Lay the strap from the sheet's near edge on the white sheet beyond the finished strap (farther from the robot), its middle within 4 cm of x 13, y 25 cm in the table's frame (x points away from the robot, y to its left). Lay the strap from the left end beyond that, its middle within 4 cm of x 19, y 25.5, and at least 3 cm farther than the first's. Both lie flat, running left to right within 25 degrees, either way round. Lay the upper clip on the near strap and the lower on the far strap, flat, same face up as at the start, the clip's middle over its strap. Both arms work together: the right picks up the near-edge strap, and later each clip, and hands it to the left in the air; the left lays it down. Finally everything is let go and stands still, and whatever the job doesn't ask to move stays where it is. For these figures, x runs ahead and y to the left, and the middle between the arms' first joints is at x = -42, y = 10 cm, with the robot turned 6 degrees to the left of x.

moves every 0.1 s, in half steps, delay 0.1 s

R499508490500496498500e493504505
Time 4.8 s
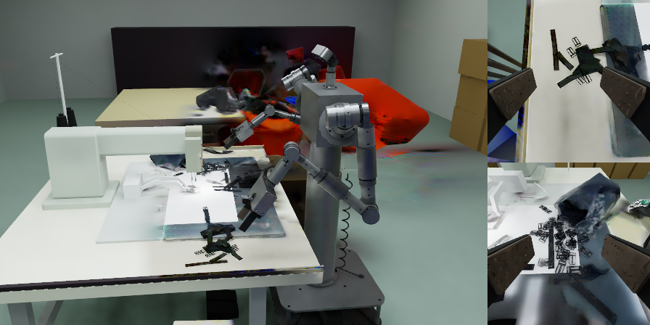C520 R477674813421561495492498600077e623653826 L501676593443582496492499600078e615669598

R494526457501482492500e470518517
R491550427504466482500e440534536
R492566401506452477500e408546549
R498572387511438473500e384548556
R503568392517430472500e361544558
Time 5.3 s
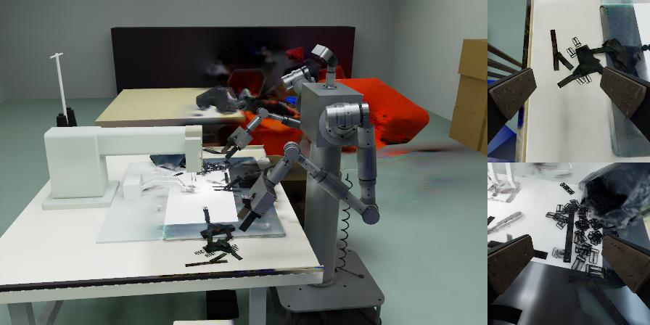C520 R477689796439575475459497591077e607659835 L501676593443582496492499600078e615669598

R507556408523426474500e346536554
R509542433525424474500e338522550
R506524460527428477500e337508539
R500506484524436480500e350496531
R496494498522448484500e373486521
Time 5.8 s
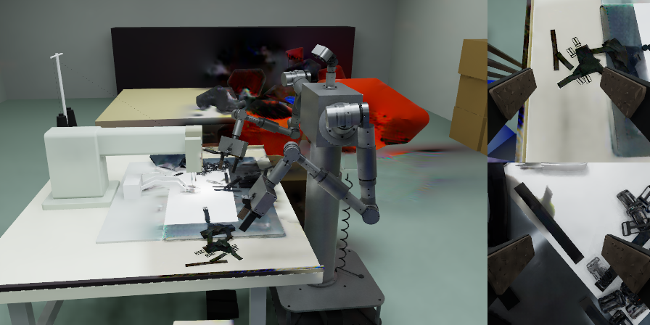C520 R480700783480592468411497546077e572665846 L501676593443582496492499600078e615669598

R495490506517462488500e404484512
R496490504511476493500e443490506
R498494498502490498500e478496500
R501498494
R503500492
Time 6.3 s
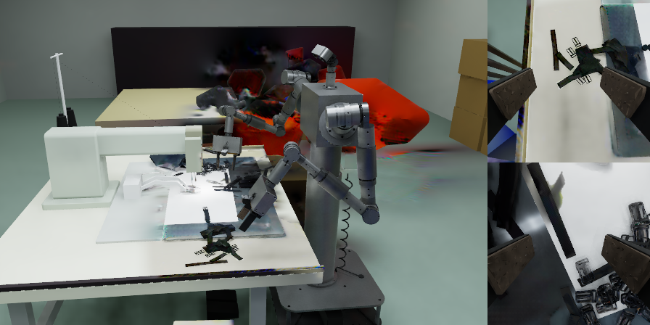C520 R479698784491596473404499529077e555663849 L501676593443582496492499600078e615669598

R503500492
R503500492
R500500496
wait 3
R500504498510490499460
R502510498518478498460
R498510500520474498474
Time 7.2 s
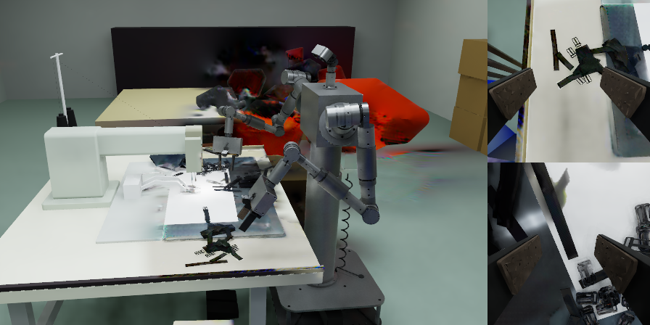C520 R480699783494597478402498521042e552662849 L501676593443582496492499600078e615669598

R498510500518476498492
R498504500510486499500
R500504500510488499500
R500506500514484499500
R498506498512484499500
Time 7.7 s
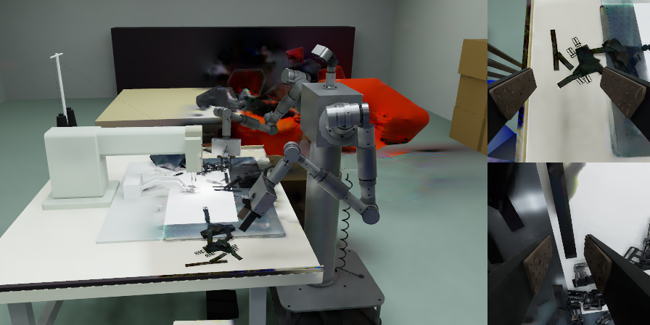C520 R480701783498600490400498505035e542660848 L501676593443582496492499600078e615669598

R498506500512484499500
R500506500514484499500
R500506500514484499500
R500506500508490499500
R500508500
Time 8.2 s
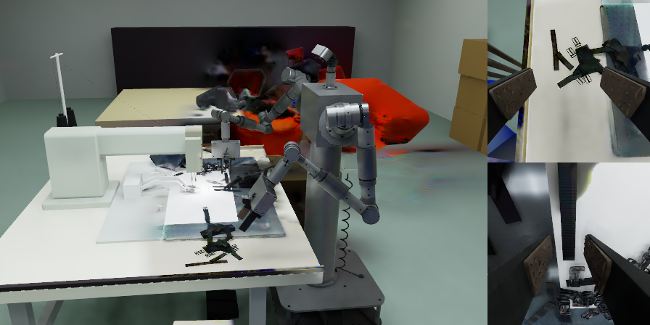C520 R480703783499600500400499491035e536659847 L501676593443582496492499600078e615669598

R500508500
R500508500
R500508500
R500508500
R500504500
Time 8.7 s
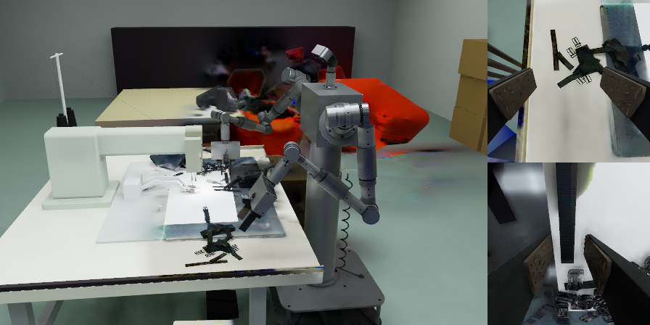C520 R479705783499600501400499491035e536659846 L501676593443582496492499600078e615669598

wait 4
R500504502
R500508502
R500506500
hold
hold
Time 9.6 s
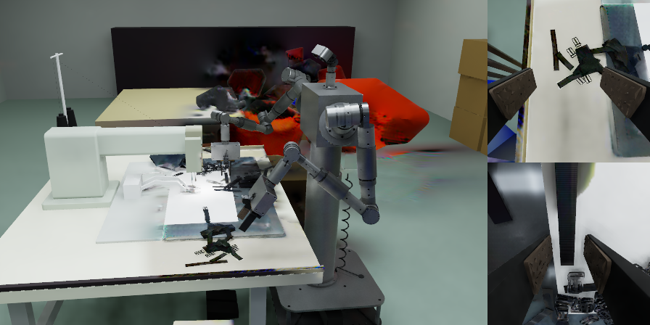C520 R479705783499600501400499491034e537659847 L501676593443582496492499600078e615669598

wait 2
R500500500500500500475
R500500500500500500475
R500500500500500500491
R500500500500500500495
R500500500500500500495
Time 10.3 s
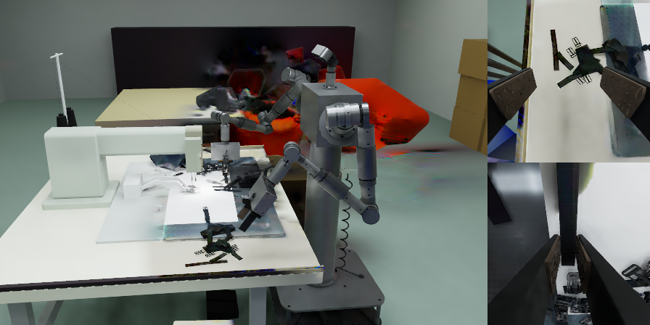C520 R479705783499600501400499491015e536659847 L501676593443582496492499600078e615669598

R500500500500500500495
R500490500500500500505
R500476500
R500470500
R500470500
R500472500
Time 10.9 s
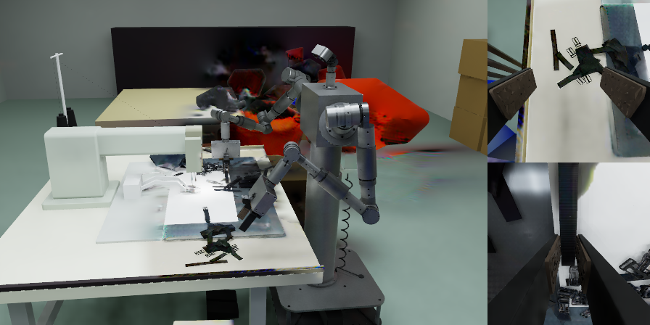C520 R480701784500600501400500491015e535658846 L501676593443582496492499600078e615669598

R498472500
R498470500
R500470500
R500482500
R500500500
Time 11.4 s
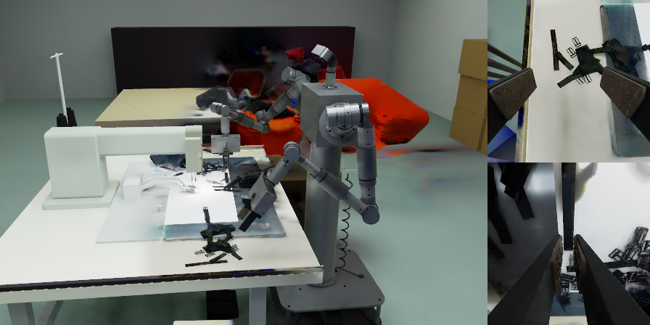C520 R480695784500600501400500491011e532657846 L501676593443582496492499600078e615669598

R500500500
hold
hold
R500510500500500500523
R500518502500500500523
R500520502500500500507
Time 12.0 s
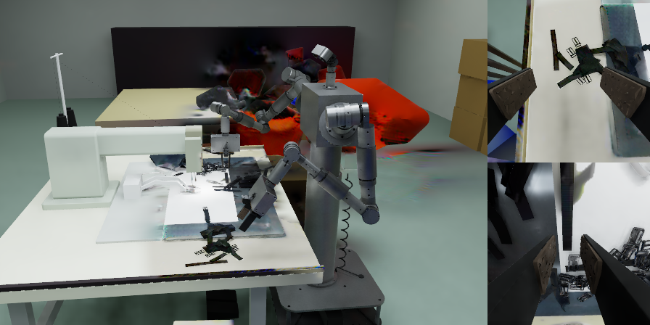C520 R479696783499600501400499491034e532657846 L501676593443582496492499600078e615669598

R500518502
R500516502
R500514500
R500512500
R500512500
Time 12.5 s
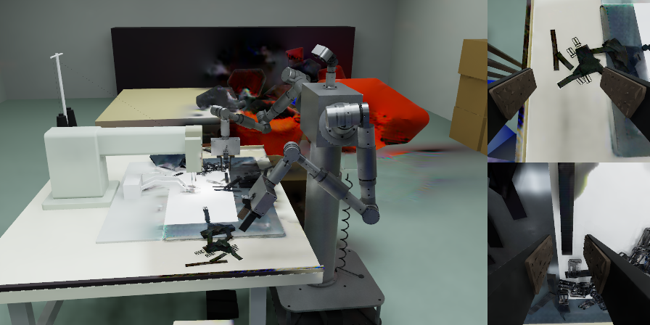C520 R479700784499600501400499491034e534658847 L501676593443582496492499600078e615669598

R500512502
R500510502
R500508500
R500508500
R500508500
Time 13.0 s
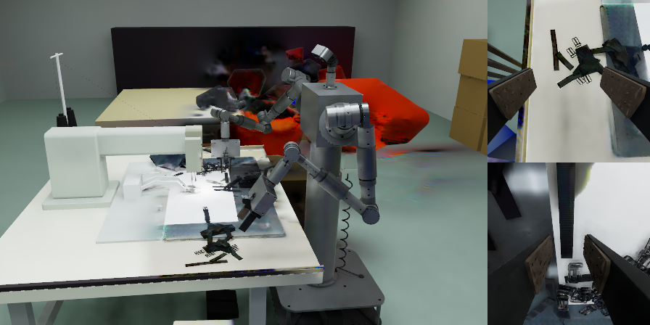C520 R479702784499600501400499491034e535658847 L501676593443582496492499600078e615669598

R500508500500502500500
R500504500
R500504500
R500506500
R500508500
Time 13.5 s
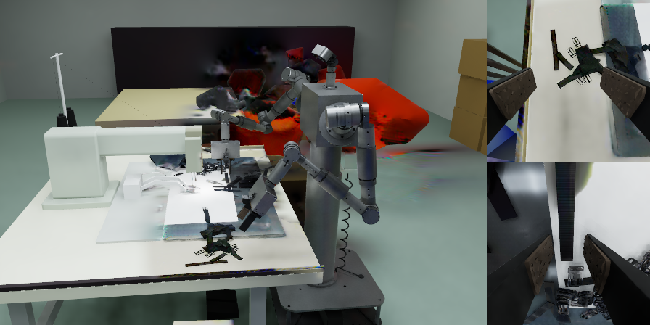C520 R479704784499600501400499492034e536658847 L501676593443582496492499600078e615669598

R500508500
R500508500
R500508500
R500506500
hold
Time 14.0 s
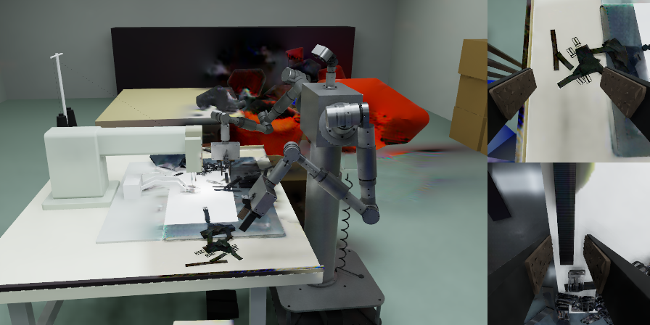C520 R479705784499600501400499492034e537659847 L501676593443582496492499600078e615669598

hold
hold
hold
hold
R500502500
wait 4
R500502500500500500476
R500502500500500500476
R502500498500498500491
R500498500500500500495
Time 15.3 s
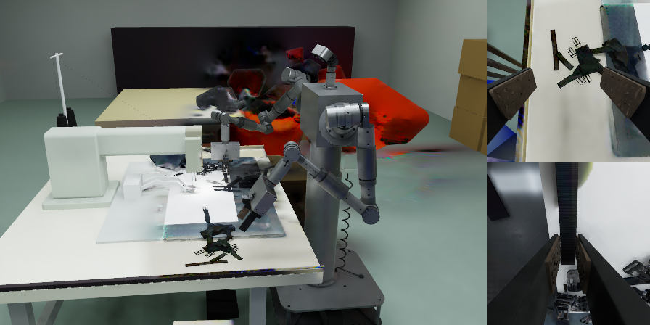C520 R479705784499600501400499492015e537659847 L501676593443582496492499600078e615669598

R500500500500500500495
R500500500500500500495
R500488500500500500505
R500476500
R500472498
R500482500
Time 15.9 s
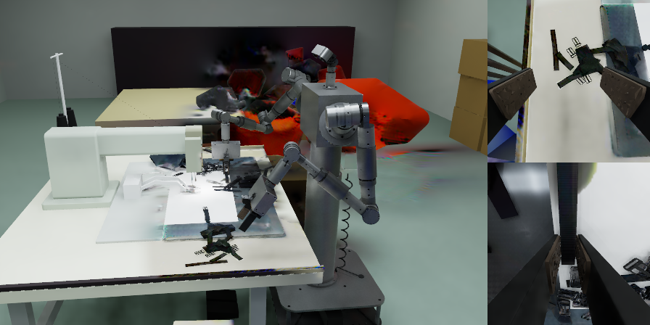C520 R480703784500600501400500492015e536658847 L501676593443582496492499600078e615669598

R500484500
R500476500
R500472500
R498470500
R498470500
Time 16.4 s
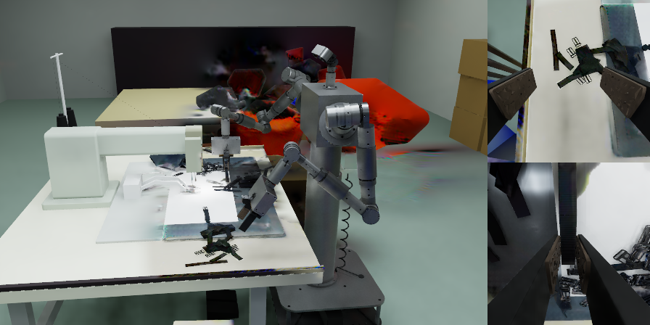C520 R480697785500600501400500492015e534657847 L501676593443582496492499600078e615669598

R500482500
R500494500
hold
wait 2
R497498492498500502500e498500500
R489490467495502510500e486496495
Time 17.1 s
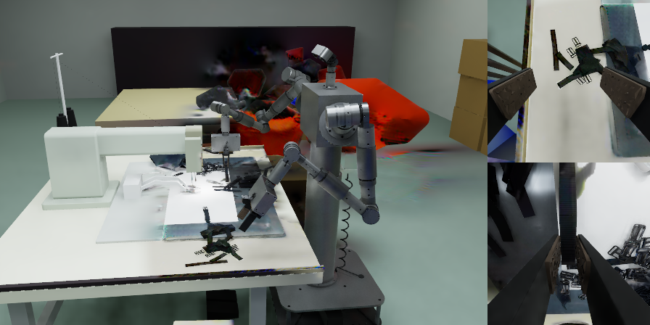C520 R480694784500600501400500492015e531656845 L501676593443582496492499600078e615669598

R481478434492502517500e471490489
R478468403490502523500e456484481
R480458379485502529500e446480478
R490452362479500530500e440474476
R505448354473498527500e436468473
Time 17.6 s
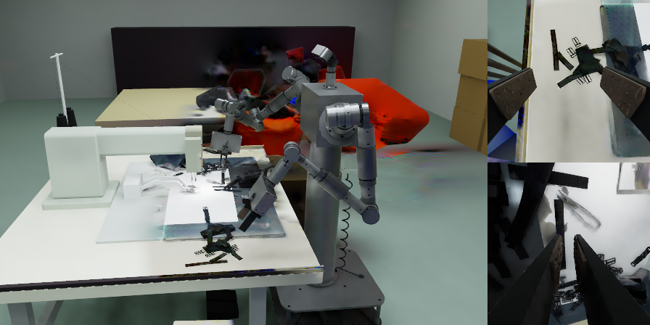C520 R475684754475596486403475498011e521652842 L501676593443582496492499600078e615669598

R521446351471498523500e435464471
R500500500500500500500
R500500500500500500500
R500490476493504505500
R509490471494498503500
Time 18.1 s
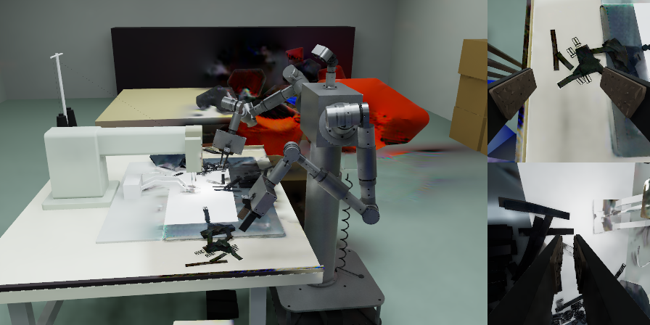C520 R478679741469592477405468500011e514647841 L501676593443582496492499600078e615669598

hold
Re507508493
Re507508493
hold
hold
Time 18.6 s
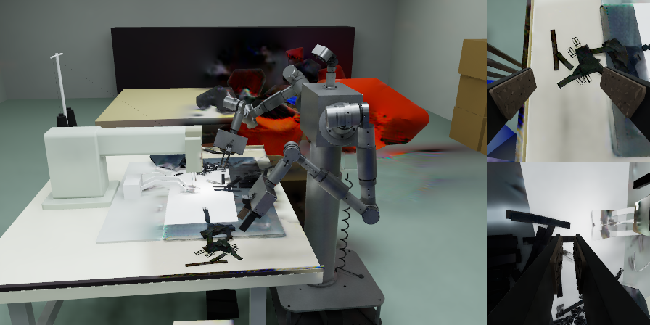C520 R477680741469592478405468501011e514646843 L501676593443582496492499600078e615669598

hold
R493530546511498489500e502492522
R486590651532496465500e508464579
R488614736542500448500e518442620
R495578705531504457500e520446601
R500528595512504481500e509474545
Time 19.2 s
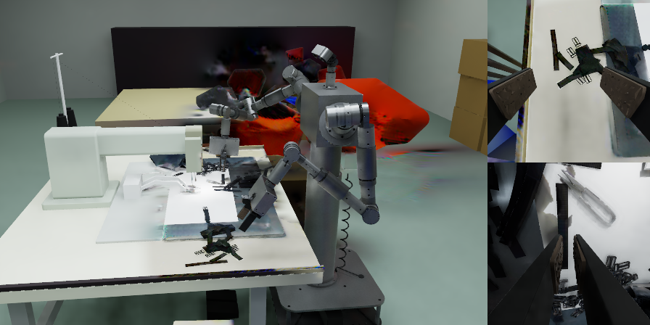C520 R476698780499600501400499496011e516641855 L501676593443582496492499600078e615669598

R502504518
hold
hold
hold
R500508498500500500517
R500514496500500500517
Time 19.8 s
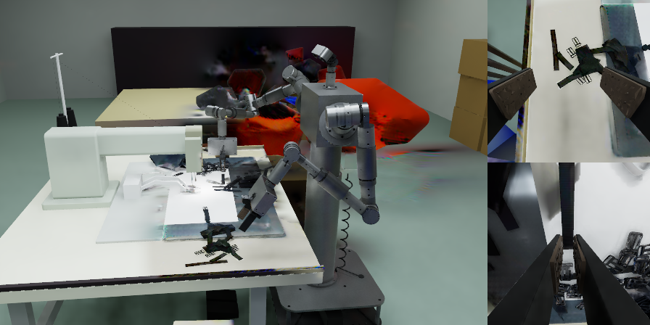C520 R476699780499600500400499496025e517639859 L501676593443582496492499600078e615669598

R500512496500500500505
R502512496
R502512496
R500510498
R500508498
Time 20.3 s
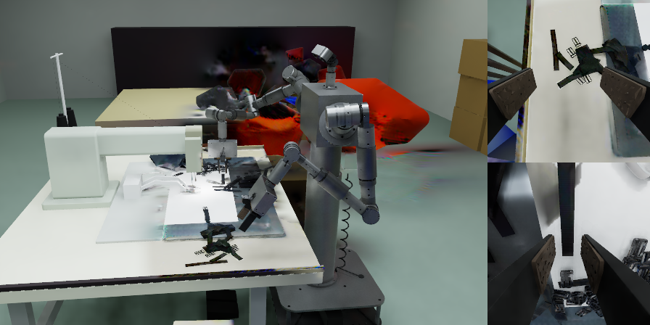C520 R476701779499600500400499496028e518640858 L501676593443582496492499600078e615669598

R502508498
R502508498
R500508498
R500506498
R500508500
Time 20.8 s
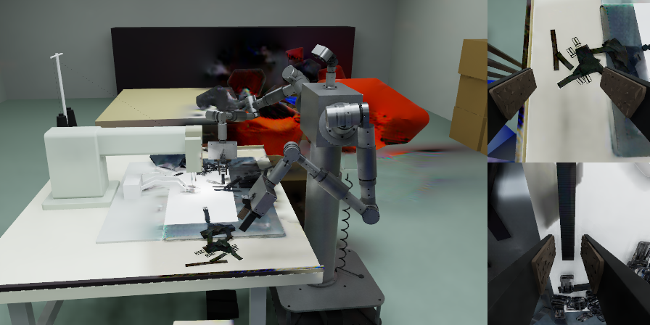C520 R476703779499600500400499496028e518640858 L501676593443582496492499600078e615669598

R500508500
R500508500
R500508500
R500508500
R500508500
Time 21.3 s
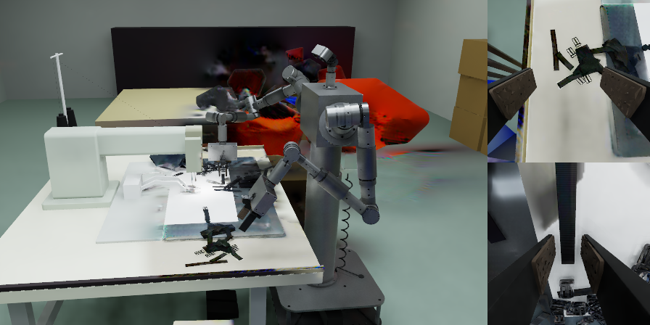C520 R476705779499600500400499496028e518641858 L501676593443582496492499600078e615669598

R500506500
hold
hold
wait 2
R500500500500498500485
R500500500500498500485
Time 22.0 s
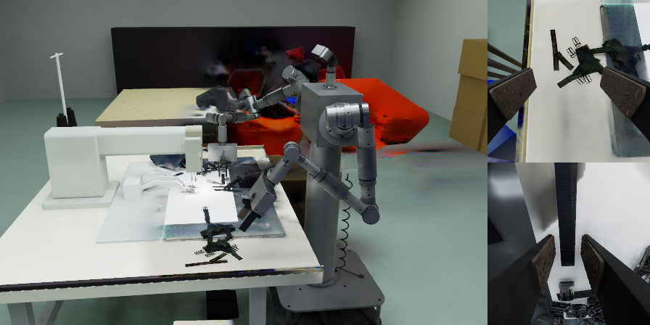C520 R476705779499600500400499495017e519641858 L501676593443582496492499600078e615669598

R500500500500500500494
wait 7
R500496500
R500492500
R500488500
R500484500
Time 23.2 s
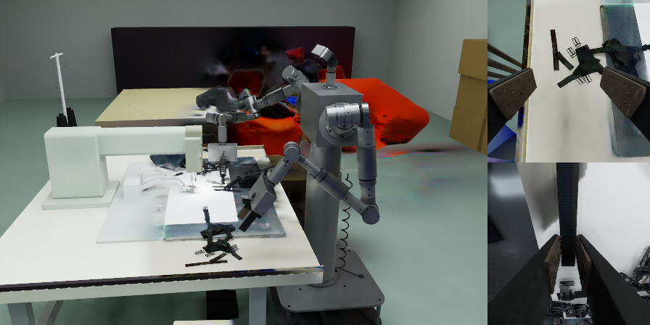C520 R476705779499600501400499495016e518641858 L501676593443582496492499600078e615669598

R500478500
R500474500
R500482500
R500480500
R500474500
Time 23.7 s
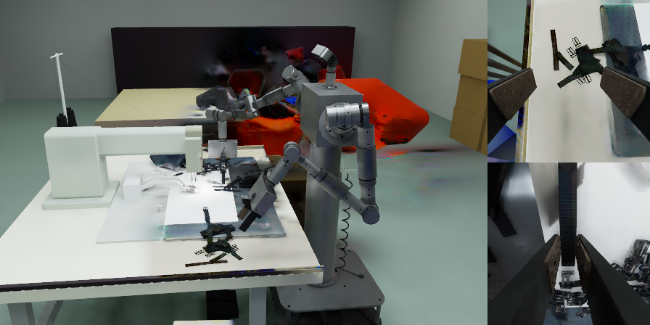C520 R476700779500600501400500495016e517639858 L501676593443582496492499600078e615669598

R498472498
R500472498
R500472500
R498472500
R498480500
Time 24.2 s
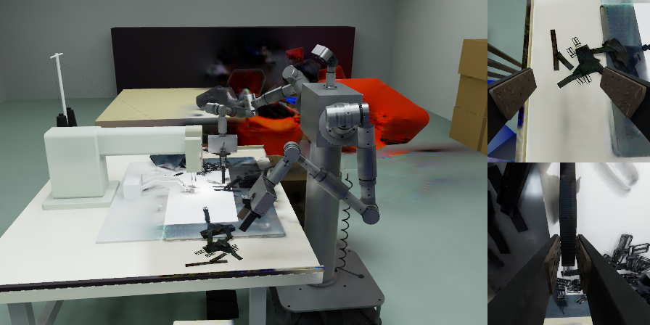C520 R476693779500600501400500495016e515638858 L501676593443582496492499600078e615669598

R504480500500494500500
R508476501500490500500
R510472499500490500500
R506480499500492500500
R506480499500492500500
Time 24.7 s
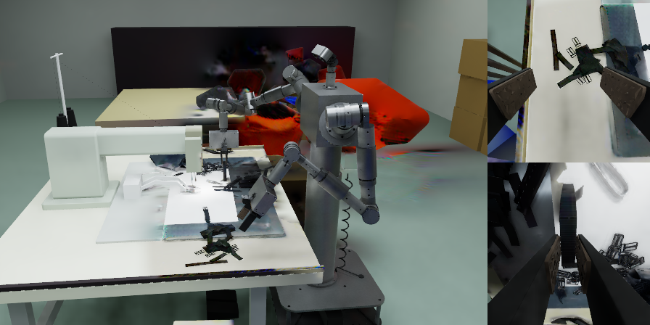C520 R478687779500600501401500489016e513636858 L501676593443582496492499600078e615669598

R508476501500490500500
R510472501500488500500
R508478501500492500500
R506480499500492500500
R508476499500490500500
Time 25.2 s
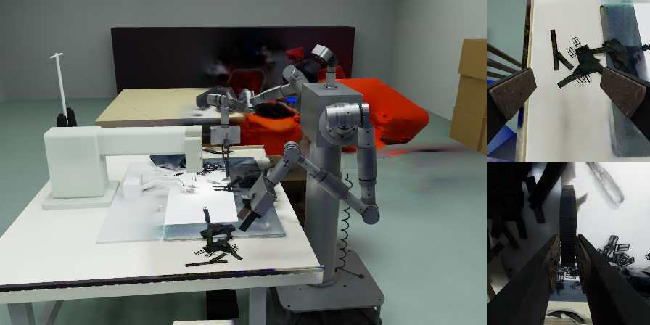C520 R480681779500600501402500481016e512634858 L501676593443582496492499600078e615669598

R510472499500488500500
R506482501500492500500
R500494500
hold
hold
